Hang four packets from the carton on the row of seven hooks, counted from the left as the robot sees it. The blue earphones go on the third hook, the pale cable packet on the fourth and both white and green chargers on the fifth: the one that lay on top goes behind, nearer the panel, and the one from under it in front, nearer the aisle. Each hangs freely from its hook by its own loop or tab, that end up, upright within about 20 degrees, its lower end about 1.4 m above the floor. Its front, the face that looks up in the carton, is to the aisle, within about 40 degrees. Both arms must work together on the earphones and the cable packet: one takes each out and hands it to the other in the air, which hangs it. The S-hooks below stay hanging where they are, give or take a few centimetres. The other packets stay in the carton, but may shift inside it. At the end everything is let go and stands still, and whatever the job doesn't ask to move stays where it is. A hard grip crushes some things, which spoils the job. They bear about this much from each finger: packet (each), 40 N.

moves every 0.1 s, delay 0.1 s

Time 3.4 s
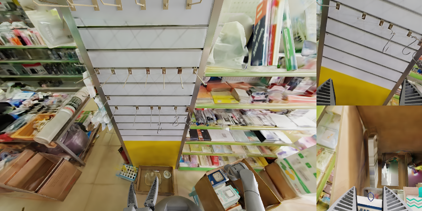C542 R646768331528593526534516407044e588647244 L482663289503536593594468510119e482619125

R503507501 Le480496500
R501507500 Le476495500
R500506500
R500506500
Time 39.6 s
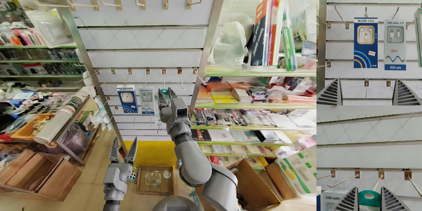C542 R508574361480490597598500520038e563641236 L458628327501488599600500498094e473653160

R499498509e509497514
R503498511
R502499511
R500502510
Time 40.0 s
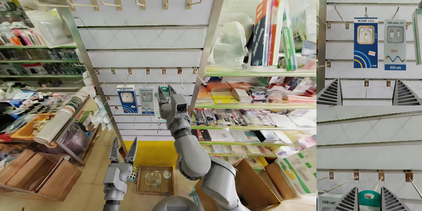C542 R508573364480490597598501521038e565639240 L458628327501488599600500498094e473653160

R500503509
R500504509e509500508
R501504510e510500509
R503501513503501500500
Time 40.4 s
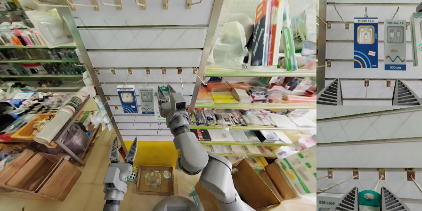C542 R508575368479491597598501521038e567639243 L458628327501488599600500498094e473653160

R501500514504502500500
R500500515504503500500
R499499515504502500500
R499498514505502499500
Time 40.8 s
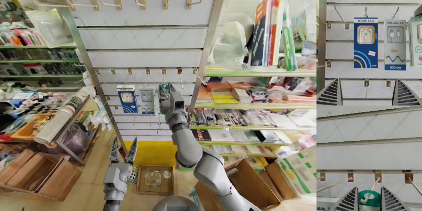C542 R508575375483486597598500518038e569639245 L458628327501488599600500498094e473653160

R499498514505503499500
R500498515505503500500
R500498515505502500500e506495510
R501498515505502499500e507495510
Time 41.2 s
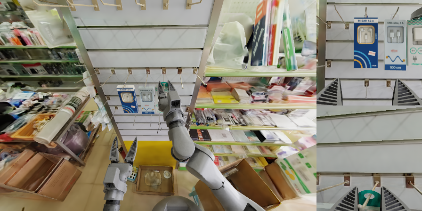C542 R508575380486479597599499514038e570638247 L458628327501488599600500498094e473653160

R501499515504503499500
R501499509503502500500
R501497503
R500497500
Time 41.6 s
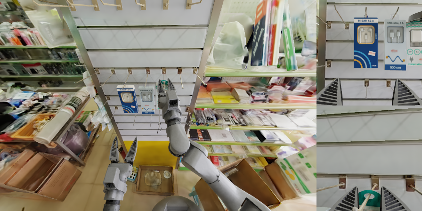C542 R509576384488476596599497512038e571637249 L458628327501488599600500498094e473653160

R500497499
R500498499
R500498499
R500498499
R500498499
R500498499500500500520
R500498499500500500520
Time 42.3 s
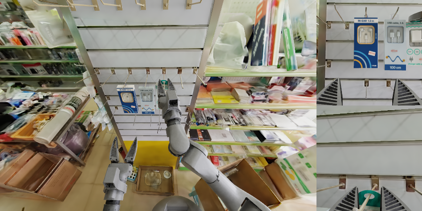C542 R509575384488476596599497512041e571637249 L458628327501488599600500498094e473653160

R500499500500500500514
R500503501
R499502501
R499502500
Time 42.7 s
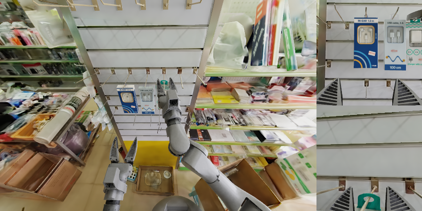C542 R509574384488475596599497512056e571637249 L458628327501488599600500498094e473653160

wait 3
R499502485
R499503471
R500505456
R501507448
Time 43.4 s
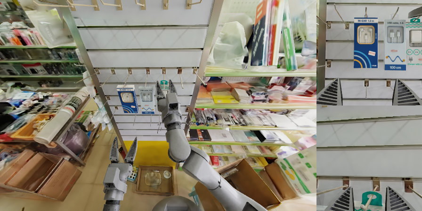C542 R508574374488475596599497512056e572641244 L458628327501488599600500498094e473653160

R502509444
R503511445e496523460
R516526455495500500500e500525454
R525544463490499501500
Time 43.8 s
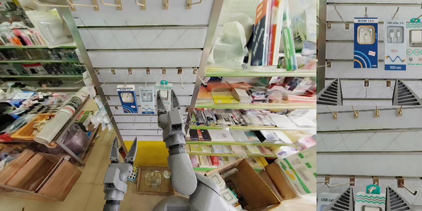C542 R509577355488475596599497511056e573649233 L458628327501488599600500498094e473653160

R536555475488499500500
R541562483487499500500
R545564487487500500500e519520451
R544564486487499500500e517516448
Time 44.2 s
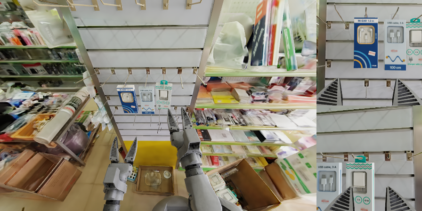C542 R525599344487492599599500513056e580658215 L458628327501488599600500498094e473653160

R544566486487499500500
R544564485487500500500
R543563485487500500500
R543562484487500500500
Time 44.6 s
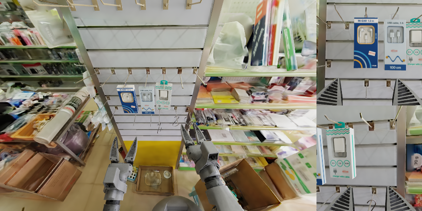C542 R541620340487507599599504513056e586662200 L458628327501488599600500498094e473653160

R544562483487501500500
R544561482487502500500
R544559482488503500500
R544558481488503500500
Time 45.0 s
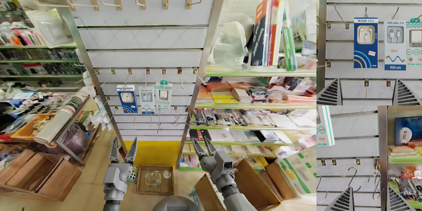C542 R559642334489523597599506510056e593663186 L458628327501488599600500498094e473653160

R546557481488504501506
R547556480488505501506
R547555480488506500506
R547553480489507500500
